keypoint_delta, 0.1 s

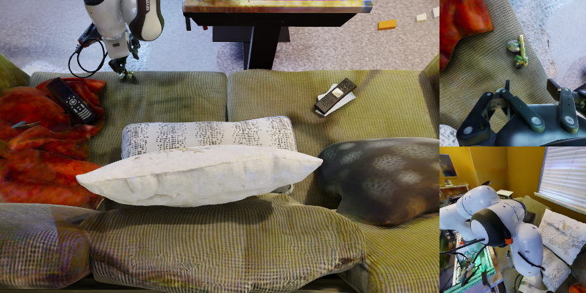R -331 873 780, -1 99 17, 49 -14 86, 69. Camera 982, 0 89 45, 100 0 0

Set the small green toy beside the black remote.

R476514498498501496506499502
